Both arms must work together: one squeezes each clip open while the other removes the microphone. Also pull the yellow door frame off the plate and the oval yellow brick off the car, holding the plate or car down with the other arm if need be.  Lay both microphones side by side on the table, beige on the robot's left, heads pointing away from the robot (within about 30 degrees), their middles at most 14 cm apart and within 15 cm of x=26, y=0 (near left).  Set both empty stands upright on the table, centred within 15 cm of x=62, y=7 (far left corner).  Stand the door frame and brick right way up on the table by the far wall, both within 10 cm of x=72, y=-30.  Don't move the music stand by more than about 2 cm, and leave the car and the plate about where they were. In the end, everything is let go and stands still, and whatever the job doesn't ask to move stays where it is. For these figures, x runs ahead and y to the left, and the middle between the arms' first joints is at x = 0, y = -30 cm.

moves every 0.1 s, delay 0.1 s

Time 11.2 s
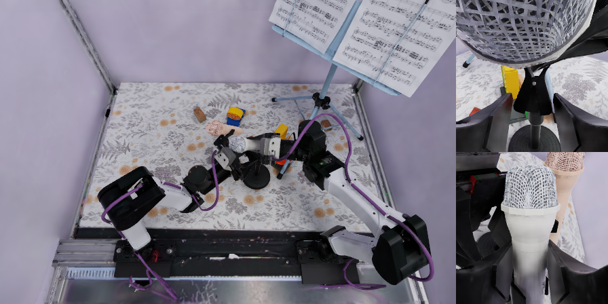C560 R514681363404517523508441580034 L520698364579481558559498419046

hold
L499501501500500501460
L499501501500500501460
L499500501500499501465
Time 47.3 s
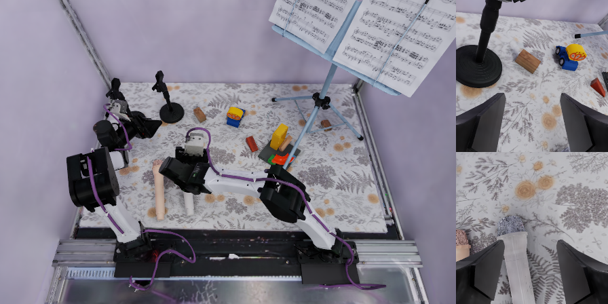C560 R471723375498547588599512496059 L434710408556508582575453453056

R591488528509521492505 L583531487469506488484
R590487527510522493505 L583530486469505490474
R592487526510522493500 L582530486469505491484
R591487525510523493500 L583529488469504493477
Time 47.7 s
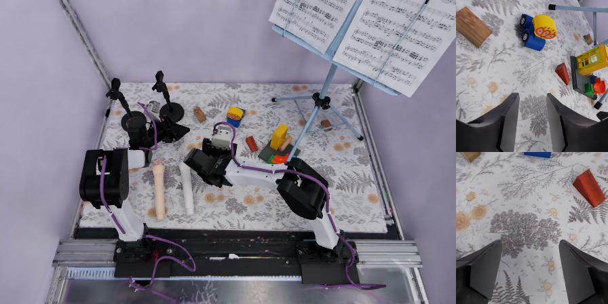C560 R497722382517543589598503479065 L462718403567523571564434461026

R591488525510523493500 L583529490469504494487
R589489526510523493500 L583528489469503496484
R587491525510523493500 L583528487469502497494
R575493526509521493500 L582527484469501498500
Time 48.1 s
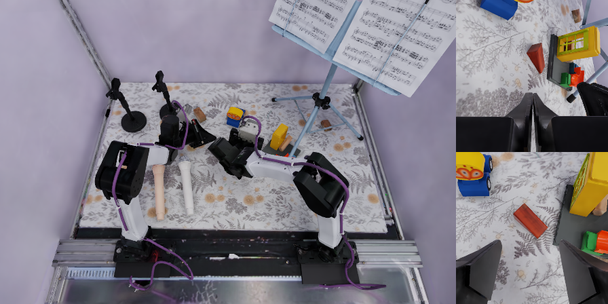C560 R523719390538536585591501459065 L490726398575536556556421476001

R564494527508519494500 L582526482469501499500
R548497521506515494500 L573523482471501499500
R539501515504512494500 L564519484474502500500
R526504506501508494500 L548512491481501500500
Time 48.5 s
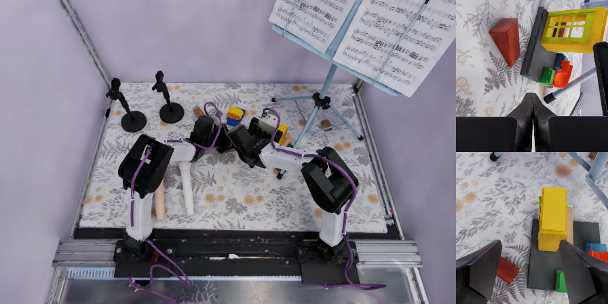C560 R540717399552530580583503445065 L516732392579547540553416494000

R518507501500505494500 L537506497488502500500
R513508498499504494500 L521503500494501501500
R512508498499504494500 L511502501497500501500
R512508497499504494500 L505503499
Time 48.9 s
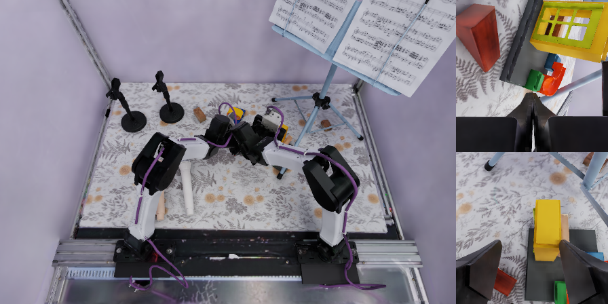C560 R543717400554529579582503443065 L527734391580550533552415503000

R512508497499504495500 L504503500
R511509497499503495500 L504503499
R508509498499503496500 L504503499
R504507499499502497500 L504502500
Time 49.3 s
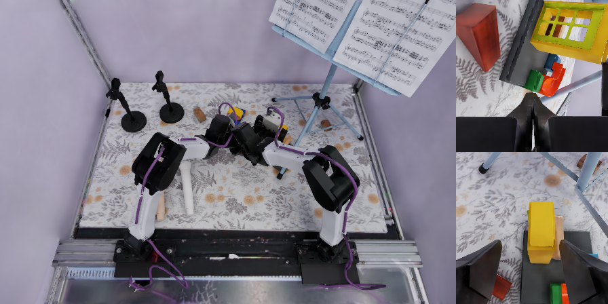C560 R545717400557527578581501441065 L527734391580551533552415504000

R501504500 L504501500
L502500501
R499497500
R498497501
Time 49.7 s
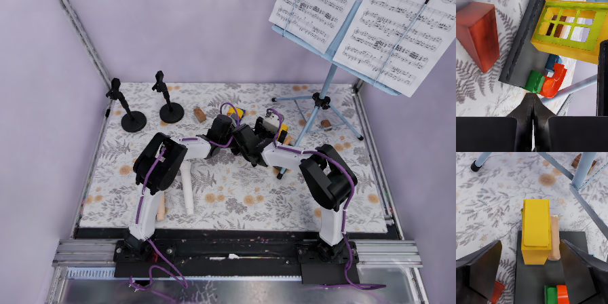C560 R546719399559526577580498440065 L528734391579551533553415505000

R498498500
R499498501
R499498501
R498497501
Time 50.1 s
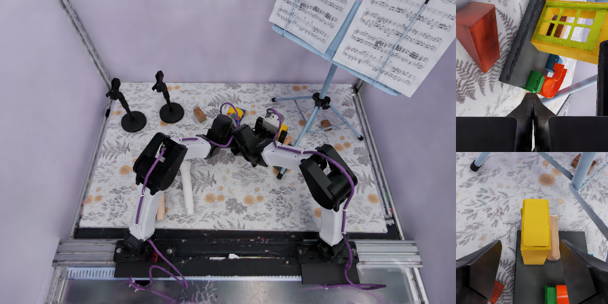C560 R546719399559526577580497440065 L528734391579552533553415505000

R498497501
R498497501
R498497501
R498497502
R500499510502499502500 L508504502
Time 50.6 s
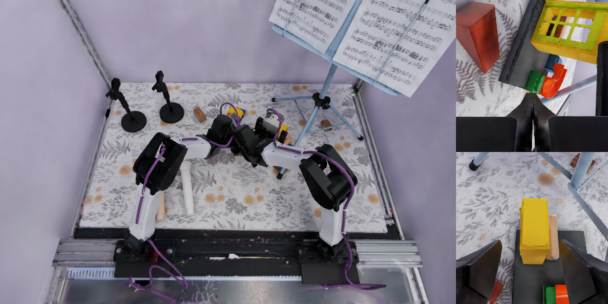C560 R546719399559526576580497440065 L528734391579552533553415505000

R503502517503498503500 L515509505
R508506520503498503500 L520513505
R513513518501499502500 L521515502
R513521512498498500500 L517510500
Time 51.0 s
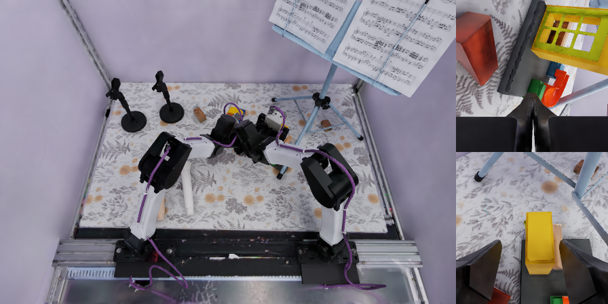C560 R548717404559524577579503438065 L531738392579552532554416504000

R512527507495498498500 L515503501
R510528502494497497500 L510500503
R509526500494498497500 L507500504502499497500
R506522498494497498493 L503503503
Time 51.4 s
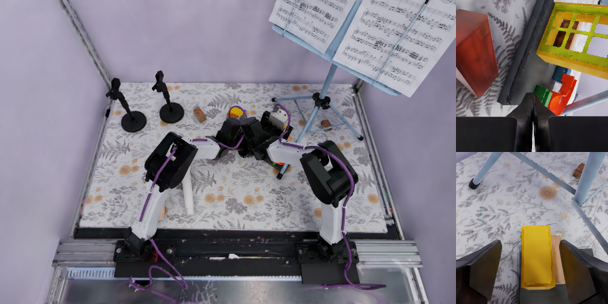C560 R552720407561524576577503437065 L535741391579553531555416504000

R503519498495497498493 L502506502500499498500
R502517497495497499485 L502506501
R501517497495497499490 L502505501
R502517496495497499484 L502504501
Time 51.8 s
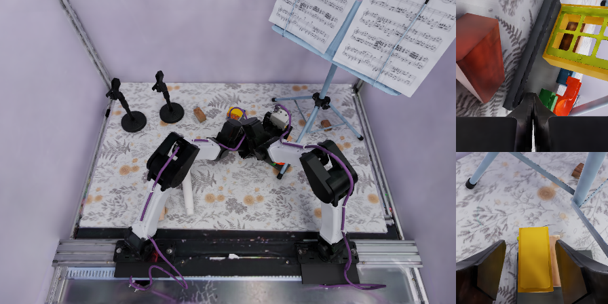C560 R553721407561524576577503437053 L535743392579553531555416504000

R502517496495497498491 L502502501
R502515497495498498460 L502502501
R500510499497498499460 L501503501
R499504500499499500467 L501503500
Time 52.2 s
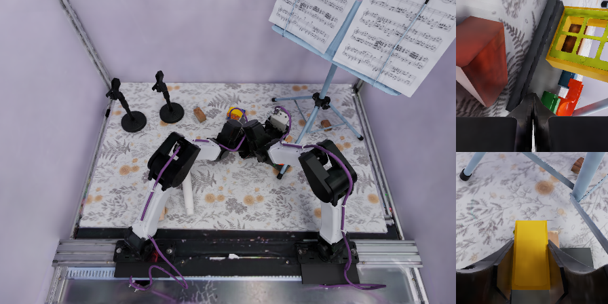C560 R553724406560526576578500438033 L536744392579552532554416504000

R500504500499499500467 L500503500
R500503499498499500467 L500503499
R500502498 L500503499
R500500498 L500503499
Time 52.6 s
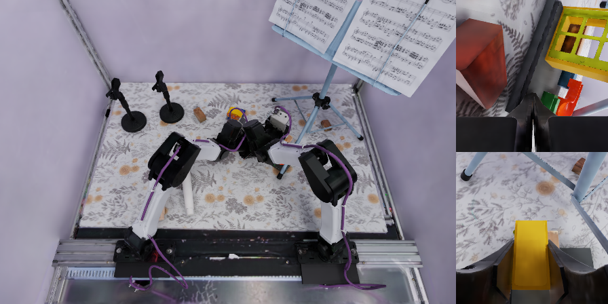C560 R553724406560526576579500438033 L536744392579552532554416503000

R501497497497500499490 L500503499
R501494497 L499503499
R501491497497500499490 L499503498
R501487497497500499490 L499503498
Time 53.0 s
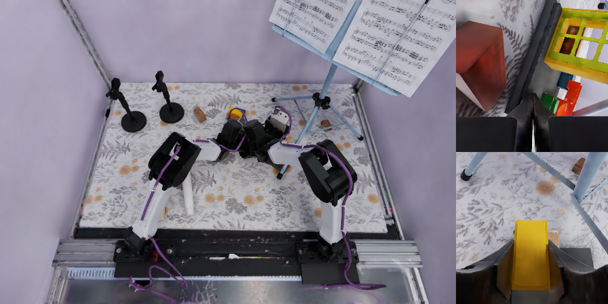C560 R553724406560526576579500438033 L536744392580551533553415504000

R501483497 L498503498
R500479498499500500490 L498503498
R500475499 L498503498
R500475499 L498503498
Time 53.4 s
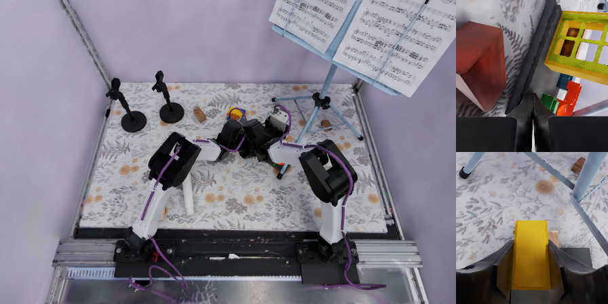C560 R553724406560527576579498439033 L536744393580551533553415504000

R500475500 L498503498
R500476500 L498503498
R500476500 L498503498
R500476500 L498502498
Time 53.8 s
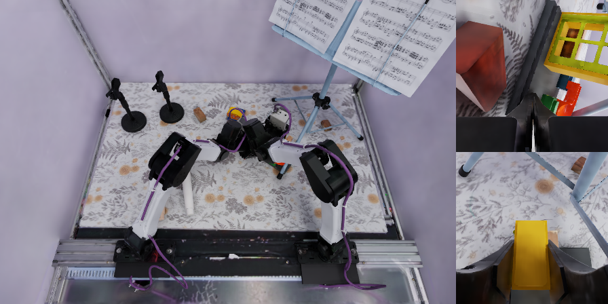C560 R553724406559528575579497439033 L536744392580550533552415503000

R500476500 L499503498
R500477500 L499502498
R500481500503501501490 L499502498
R498487502504501501490 L499502498
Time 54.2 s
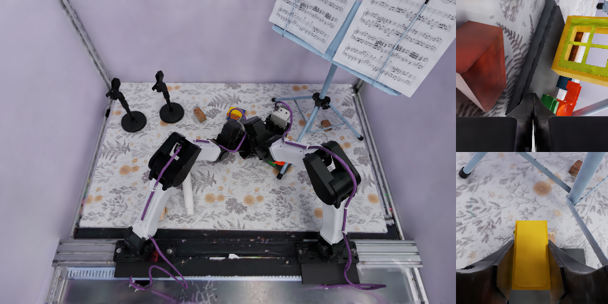C560 R553720405559529575579496439034 L536744392580550533552415503000

R498494502504501501490 L499502498
R499498502503501501490 L498502498
R499498502503501500490 L499502498
R499498502503501500490 L499502498
R499498502 L499502498
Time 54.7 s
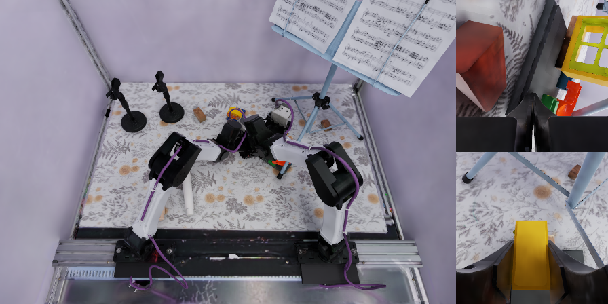C560 R553718406559528575579497439034 L536744392580550533552415503000

L499502498
L499502498
R500503500 L499502498
R500504499 L499502498
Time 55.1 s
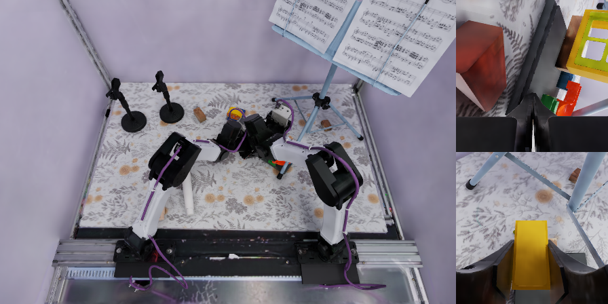C560 R553717406560526576578500438034 L536744392580550533552415503000

R500504499 L499502498
R501505499 L499502498
R489498513497489499490 L499502498
R477492526496478500490 L499502499
R464487546495467499490 L502480502503500498500
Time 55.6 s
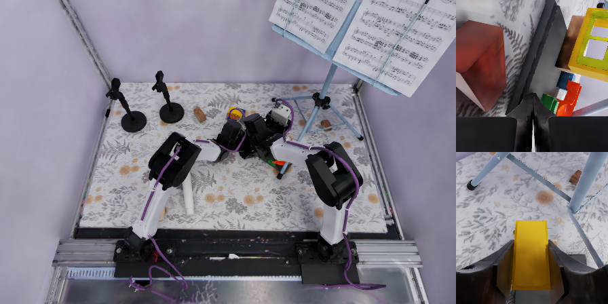C560 R552716407558526577580498440033 L536744392580550533552415503000

R457483560496460498490 L504458506507500495500
R452484575497458499490 L506442508510500493500
R447490583498457501490 L509426513515501489500
R442503583498456501490 L512428516517501488500
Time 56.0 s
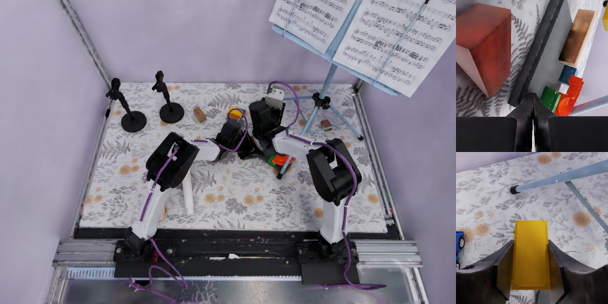C560 R543711424534529590594496466033 L534743390578554531555417506000

R439512579497456501490 L513437516516501488500
R437519574497456502490 L511452515513500490500
R437523570497456503490 L511461514512500491500
R446524558497460503490 L511462514511500491500
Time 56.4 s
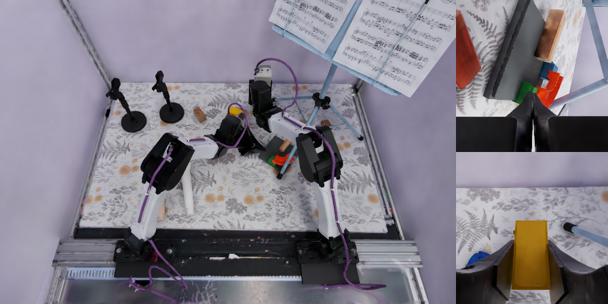C560 R529713449501530596600497500033 L535735391580551533553415503000

R456524548497464503490 L511461514512500491500
R473518533498474502490 L511462514512500491500
R485510525500483503490 L511463514512500491500
R490508513500489503490 L510466513510500492500
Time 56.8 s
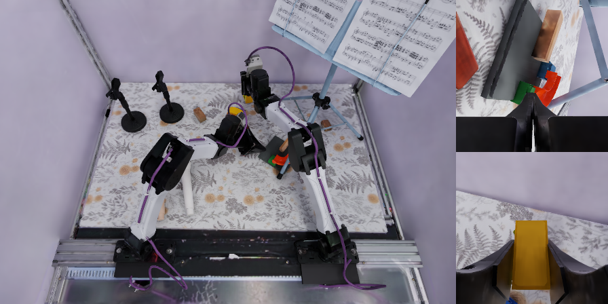C560 R519719466476529592597500526034 L535733392580549534552414501000

R491507508502492503490 L508474511508500493500
R491511504501493502490 L497488515514498503500
R492514504501494502490 L487502520520495512500
R493514504501495502490 L472507527528492521523
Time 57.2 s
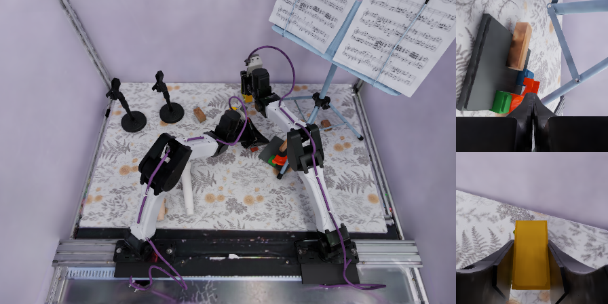C560 R519722468473530591596500529034 L537725395582541539548413491000

R493511505502495503490 L462508532534490527523
R493505505502495503490 L450508536536489532540
R493502505503495503490 L440512540536488535527
R493501504502495503490 L433514544535487536540
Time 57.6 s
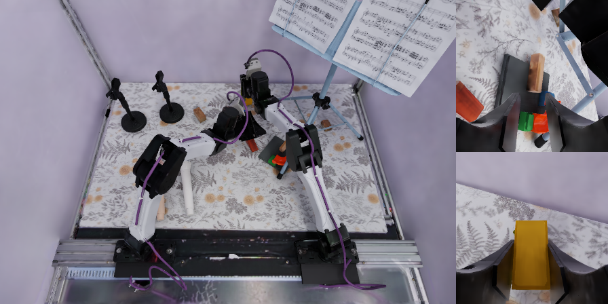C560 R519726469473531591596500529034 L531721404571539558564430468036

R494501503502495503490 L430516547534486537530
R494501503502495503490 L429516548532486536535
R494501503502495503490 L433513547530486536520
R494501502502495503490 L448514540525489531511
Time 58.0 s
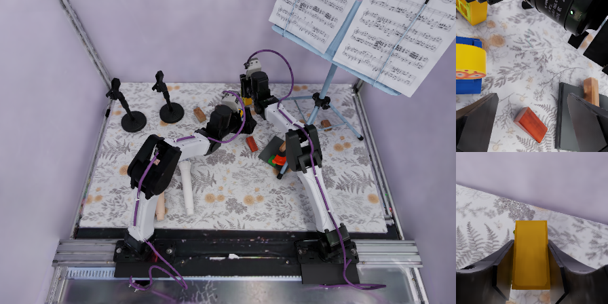C560 R519726469473531591596500529034 L516719417553533578584466457082

R494501502502495503490 L459519533520491527500
R495501502501496502490 L471530523511494520500
R497501502501497502490 L478541516503495515500
R499501501 L482543510498496510500
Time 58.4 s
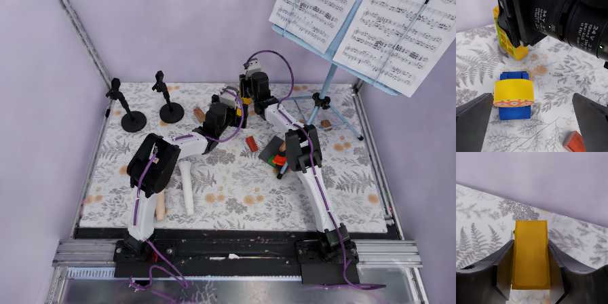C560 R517726469469529591595501532034 L508715425543522587590495457088

L485537507496496507500
L487530505496496505500
L487529505495496504500
L487529504495497504500
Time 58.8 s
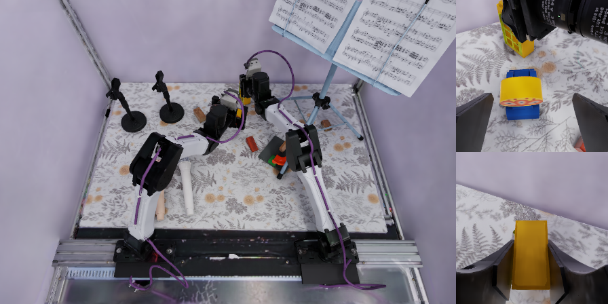C560 R517726470467528590594502534034 L507718427541523588591499458088

L488529504495497503500
L489528504495497503500
L492521502496498502500
L496511500
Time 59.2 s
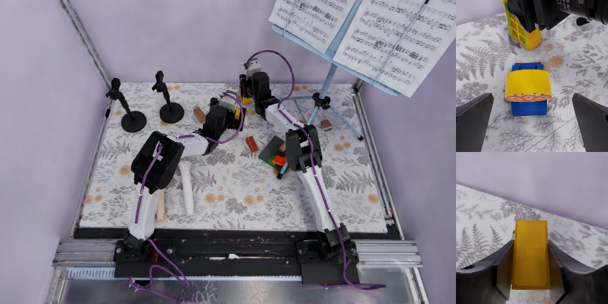C560 R517726470467528590594502534034 L504724428538527588592500460088

L500502498
L501499498
L500499498
L500500498
L500500498
L500500498
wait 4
R499501499499500500533
R499501499499500500533
